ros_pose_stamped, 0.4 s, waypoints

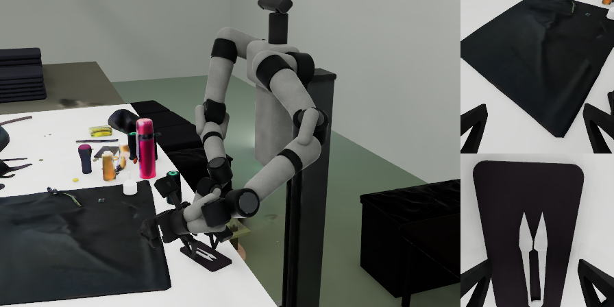R 349 216 24, -1 0 -100, 92 40 0, 79. L 518 393 219, 45 -78 -43, -87 -50 0, 89. Base. Camera 735 1529 824, -32 -88 -34, -94 34 0
right_pose: {position: {x: 0.3493, y: 0.2164, z: 0.0238}, orientation: {x: -0.548, y: -0.837, z: 0.000, w: 0.004}}
right_gripper: {position: 0.0795}
left_pose: {position: {x: 0.5177, y: 0.3927, z: 0.2194}, orientation: {x: 0.732, y: -0.424, z: 0.461, w: 0.268}}
left_gripper: {position: 0.0890}
base: {forward: 0.0000, left: 0.0000, turn_left: 0.000}

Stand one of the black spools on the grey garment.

right_pose: {position: {x: 0.3508, y: 0.2194, z: 0.0589}, orientation: {x: -0.548, y: -0.837, z: 0.000, w: 0.004}}
right_gripper: {position: 0.0801}
left_pose: {position: {x: 0.5169, y: 0.3929, z: 0.2190}, orientation: {x: 0.732, y: -0.425, z: 0.463, w: 0.262}}
left_gripper: {position: 0.0900}
base: {forward: 0.0000, left: 0.0000, turn_left: 0.001}
